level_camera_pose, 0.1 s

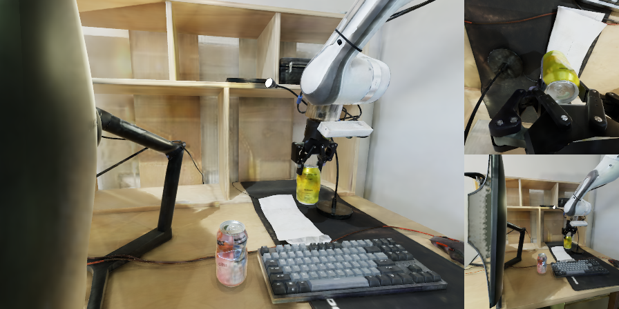R 240 153 597, -5 97 23, -97 1 -25, 64. Camera 339, 0 16 99, 100 0 0
R560538399495597523403501475064

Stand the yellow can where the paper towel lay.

R539542400491597524407500464064
